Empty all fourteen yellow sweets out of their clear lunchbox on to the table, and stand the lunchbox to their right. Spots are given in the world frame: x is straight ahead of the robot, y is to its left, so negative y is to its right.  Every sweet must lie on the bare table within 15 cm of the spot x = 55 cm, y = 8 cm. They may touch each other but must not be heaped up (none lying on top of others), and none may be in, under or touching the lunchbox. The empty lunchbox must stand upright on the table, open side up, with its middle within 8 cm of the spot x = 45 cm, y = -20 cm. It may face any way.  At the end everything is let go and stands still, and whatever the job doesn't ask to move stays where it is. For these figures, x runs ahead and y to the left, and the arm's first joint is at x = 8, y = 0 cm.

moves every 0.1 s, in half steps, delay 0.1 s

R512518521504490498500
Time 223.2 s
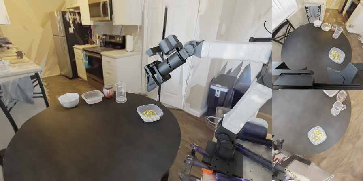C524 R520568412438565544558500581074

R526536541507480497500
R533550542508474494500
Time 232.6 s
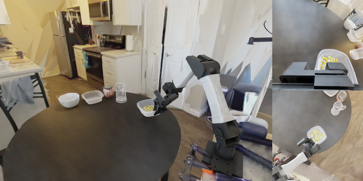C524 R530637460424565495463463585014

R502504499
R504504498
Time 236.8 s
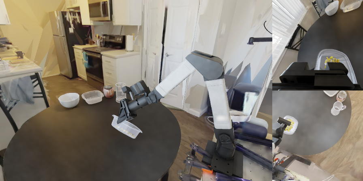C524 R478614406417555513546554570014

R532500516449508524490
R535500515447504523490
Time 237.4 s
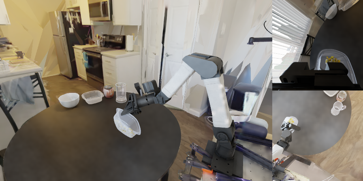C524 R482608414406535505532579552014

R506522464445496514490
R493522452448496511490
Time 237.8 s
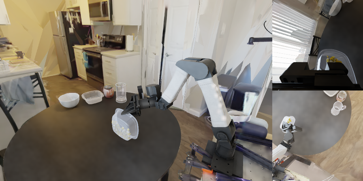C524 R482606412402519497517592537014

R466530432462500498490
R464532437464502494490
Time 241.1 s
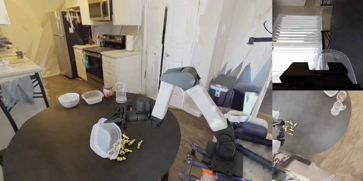C524 R465602388400502492501600501014

R492466488527500481490
R497438493543498483490
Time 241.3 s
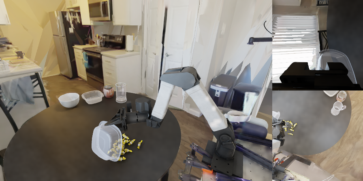C524 R465606388401508492508600499014

R498402501556496496490
R508416523560496496490
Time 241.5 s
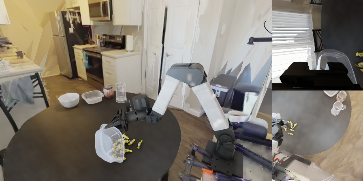C524 R466607386403524491523597505014

R520444533560498492490
R537468547559498486490
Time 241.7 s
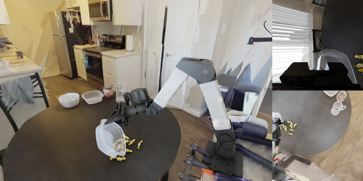C524 R467603386405530492528594517014

R546474562559498486490
R552472575559498490490
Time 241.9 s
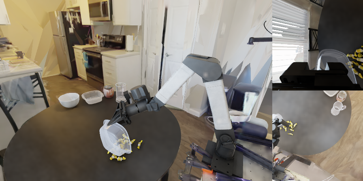C524 R471605387409540493537589527014

R553470586558498493490
R543468573548498495490
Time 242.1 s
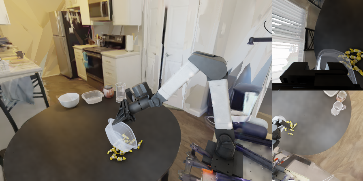C524 R476606392411546497542583537014

R543474570546496494490
R549476572543496493490
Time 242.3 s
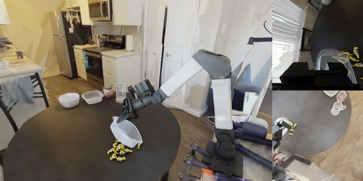C524 R480607396414551501546577544014

R551474573543496493490
R554472579543498493490
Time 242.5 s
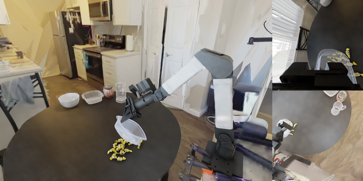C524 R483608399416555502549573549014

R557470580545496492490
R557470580544496491490
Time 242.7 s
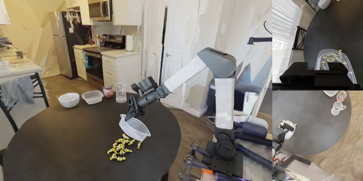C524 R490610405420559506552565555014

R557472581544496491490
R558474583546496490490
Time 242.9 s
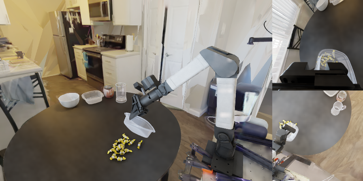C524 R495611409423563510555558560014

R560476582545496488490
R563480583544496486490
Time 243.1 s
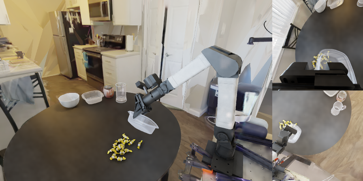C524 R500612414426566514557551565014

R565482583546496485490
R562484582544496486490
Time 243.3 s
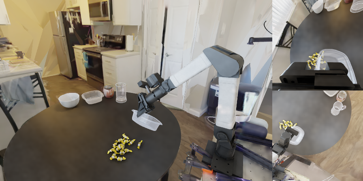C524 R505613419429568519559542569014

R565488578545496483490
R570498576544496480490
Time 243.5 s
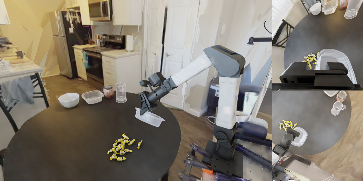C524 R508613423431569523560536572014

R568502566539496480490
R571514562540498477490
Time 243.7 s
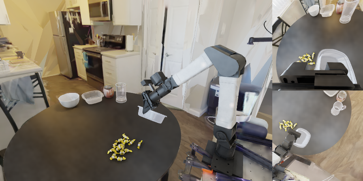C524 R513614430435570530561524575013

R573526559541498474490
R564526548535498475490
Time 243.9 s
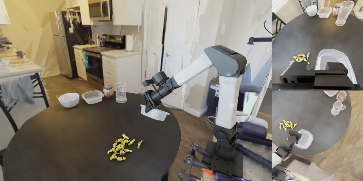C524 R516615433437570534561517577013

R562540544534498473490
R560558543536500472490
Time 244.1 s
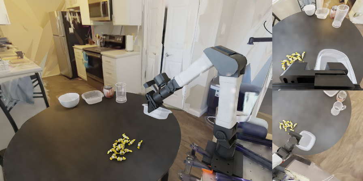C524 R521617438441569541561505579013

R559566532529500471490
R560584521524502467490
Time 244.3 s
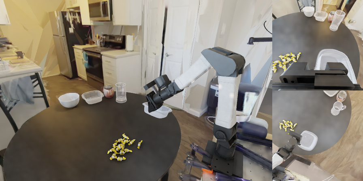C524 R522621441443567548560495580013

R551586520529502467490
R546578518528502470490
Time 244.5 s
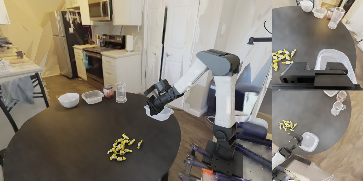C524 R525627443447567552560486579013

R542576505523502469490
R530564497521502473490
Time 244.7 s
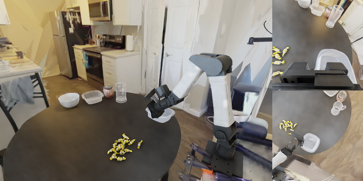C524 R528633445452566558560477576013

R522552494518500476490
R522540494515500480490
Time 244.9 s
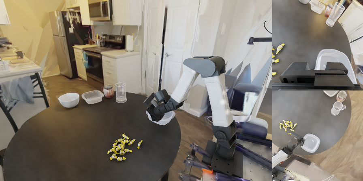C524 R528638445455566561559470575013

R522532496509502487490
R519526498507502490490
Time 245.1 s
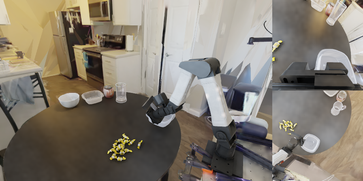C524 R529642445458565563558466574013

R516524497503500492490
R515522493503500492490
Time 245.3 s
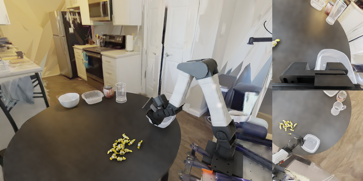C524 R529644445459565564558464573013

R513518494504498494490
R511516495
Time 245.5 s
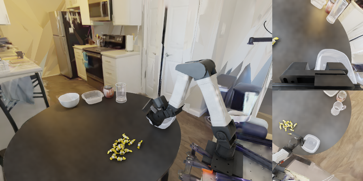C524 R530645445460566564558464573013

R513518494
R512518492
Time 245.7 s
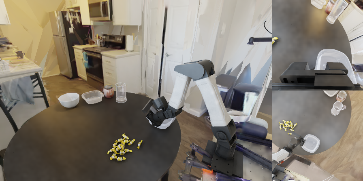C524 R529646445459565565557463573013

R512512492500498496539
R511506495500500496539
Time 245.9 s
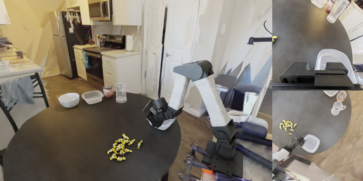C524 R530648445460565564557463573016

R512506492500500496533
R511506495501500497511
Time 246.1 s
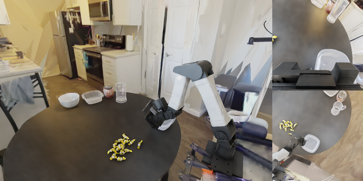C524 R530648445460565565557463573047

R510506493
R510506493
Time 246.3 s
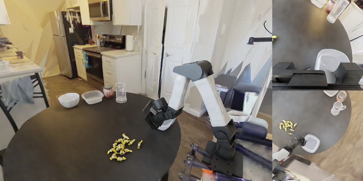C524 R530648445460565565557463573052

R510504493
R505502497
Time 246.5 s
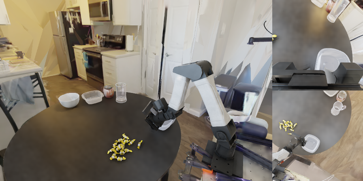C524 R530648445460565565557463573052

hold
hold
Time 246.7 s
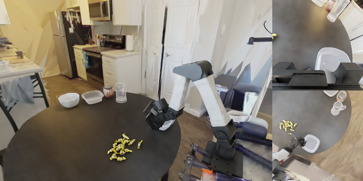C524 R531648445461565565557462573052

hold
hold
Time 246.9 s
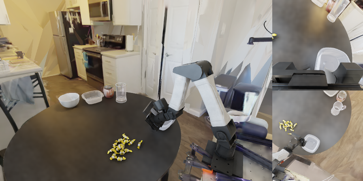C524 R531648445461565565557462573052

R501468493
R500438487
R500400476497492503500
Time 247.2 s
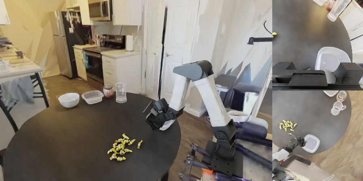C524 R532649443462568563556462574052

R488368479498486514500
R491372467490476522500
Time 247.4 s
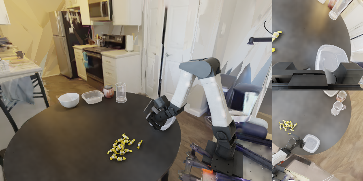C524 R534642440463570561554463576052

R497392451481466526500
R507424439476462524500
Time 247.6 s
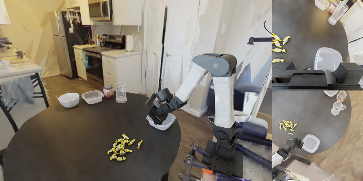C524 R534632437457570557551467579052

R509444439478464523500
R504456443481466522500
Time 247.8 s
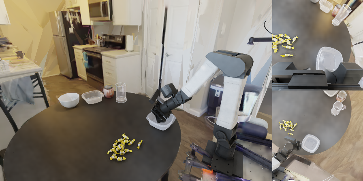C524 R536627432451572548546475585052

R497468460487476519500
R498474468490480516500
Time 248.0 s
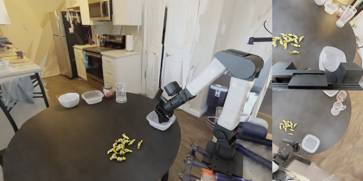C524 R537625428445573541541481589052

R503478468489482514500
R509480467491484513500
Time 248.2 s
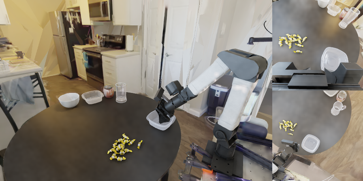C524 R537624427442572537538483591052

R505478473493486514500
R504480476494488511500
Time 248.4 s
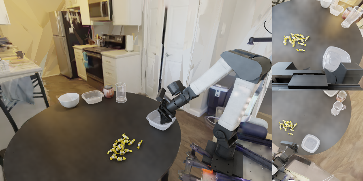C524 R538623423439572532534488593052

R506480480493490510500
R507482481495490509500
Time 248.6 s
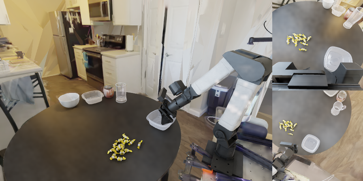C524 R539623422437572529532490594052

R505480482496490511500
R503482483496492511500
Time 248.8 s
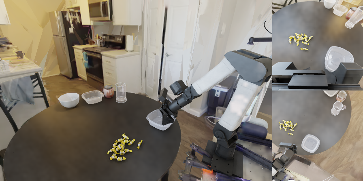C524 R539623420436572527530492595052

R501484488497494508500
R501484493499496507500
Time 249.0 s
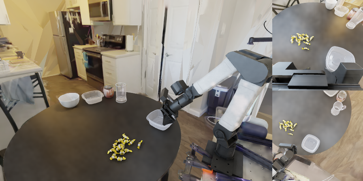C524 R540622419435572525528493596052

R501486497499498507500
R502484499501500506500
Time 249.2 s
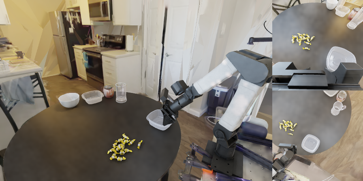C524 R540622419434571524527494596052

R502486499
R501486497
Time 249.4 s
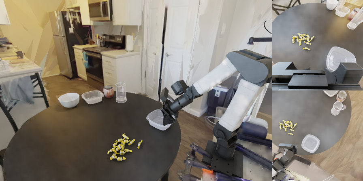C524 R540622419434571524527494596052

R501490497
R501494497
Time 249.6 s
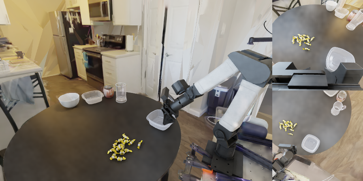C524 R540621419433570524527493596052

hold
hold
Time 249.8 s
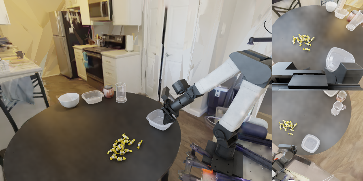C524 R540620419432570524527494596052

hold
hold
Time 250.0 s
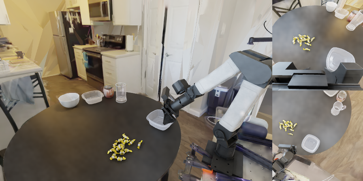C524 R540620419432570524527494596052

hold
hold
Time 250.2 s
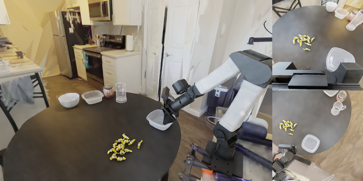C524 R540620419432570524527494596052

hold
hold
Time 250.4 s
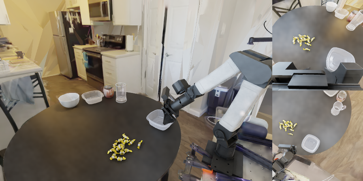C524 R540620419432570524527494596052

hold
hold
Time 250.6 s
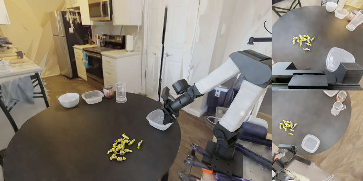C524 R540620419432570524527494596052

hold
hold
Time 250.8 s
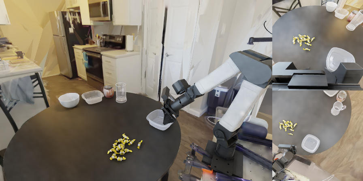C524 R540620419432570524527494596052

hold
hold
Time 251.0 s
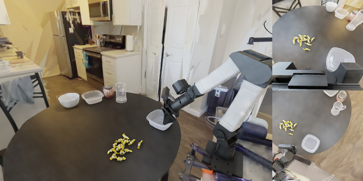C524 R540620419432570524527494596052

done
